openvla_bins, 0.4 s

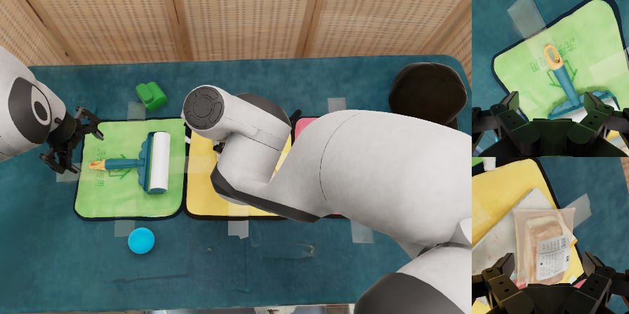R 2 -71 834, 16 2 99, 43 -90 -6, 85. L -348 -9 779, 15 44 88, 44 -83 34, 85. Camera 841, -1 -38 -92

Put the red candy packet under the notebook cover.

125 120 92 128 128 128 254 128 128 128 128 128 128 255
